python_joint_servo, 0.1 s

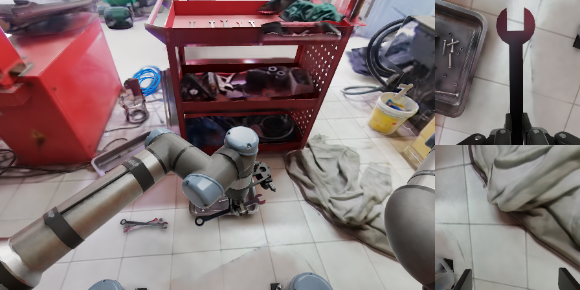R joints -143 -99 -87 -103 103 -56, 223 -717 271, 0 38 -93, 0 -93 -38, 88. L joints -132 -81 -100 -90 90 28, 224 -83 313, -1 0 -100, -94 -33 1, 14. Camera -106 -15 959, 69 -3 -73, -3 -100 1
right.servo_j([-2.498, -1.720, -1.517, -1.793, 1.803, -0.969])
right.gripper.move(0.088)
left.servo_j([-2.309, -1.409, -1.743, -1.565, 1.570, 0.495])
left.gripper.move(0.014)

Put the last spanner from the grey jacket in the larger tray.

left.servo_j([-2.212, -1.280, -1.748, -1.690, 1.573, 0.592])
left.gripper.move(0.000)
